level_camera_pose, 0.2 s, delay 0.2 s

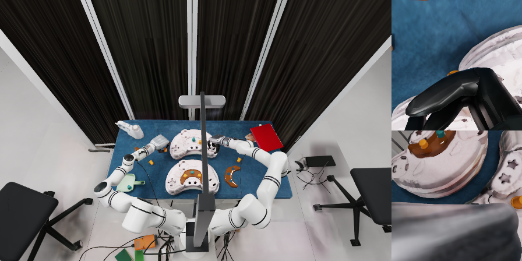R 133 1174 645, -35 84 -42, -56 17 81, 39, tips -15 92 121, -29 125 143, -35 81 101, -52 80 94, -58 82 63. L -180 1188 657, 28 96 -6, 64 -14 75, 18, tips 8 94 119, 24 110 143, 29 81 93, 42 77 76, 60 72 74. Camera 1278, 2 83 56, 100 -2 0
R533793411465584458444517581039t500500500i500500500m500500500r500500500l500500500 L455797414528596494564486575018t500500500i500500500m500500500r500500500l500500500

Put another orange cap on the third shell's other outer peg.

R542795402472582450435522572054t499498503i500503501 L466793419527596493567486573000
